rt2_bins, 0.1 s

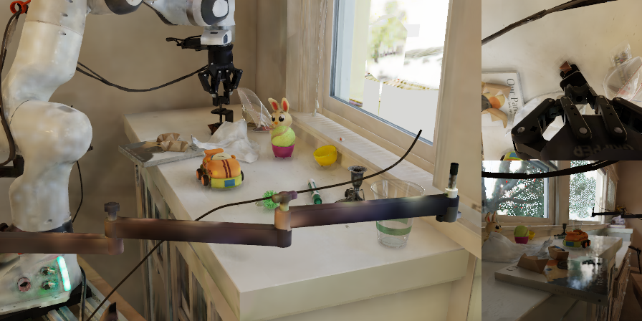R 626 271 100, -1 -2 -100, 100 -7 -1, 34. Camera -326 -1121 515, 56 76 -33, 81 -59 0

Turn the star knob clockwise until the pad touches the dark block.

0 128 128 128 128 128 90 156
